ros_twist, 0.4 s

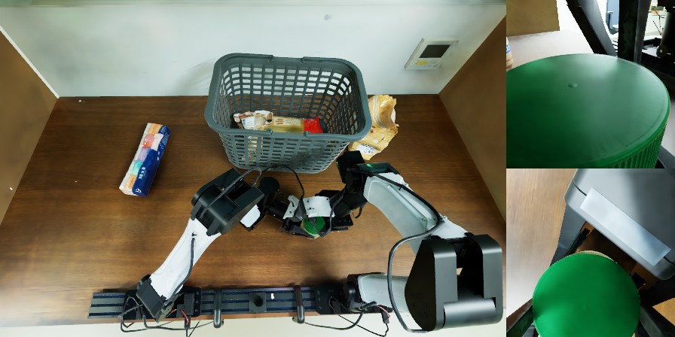R 202 -179 82, -10 36 -93, 98 17 -4, 66. L 196 -178 38, -48 -88 -5, -88 48 2, 63. Camera -18 27 802, 48 -2 -88, -2 -100 2

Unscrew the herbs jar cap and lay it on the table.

right_twist: {linear: {x: 0.005, y: -0.001, z: 0.003}, angular: {x: 0.02, y: -0.01, z: 0.35}}
right_gripper: {position: 0.050}
left_twist: {linear: {x: 0.002, y: -0.001, z: 0.002}, angular: {x: 0.00, y: 0.00, z: 0.02}}
left_gripper: {position: 0.045}
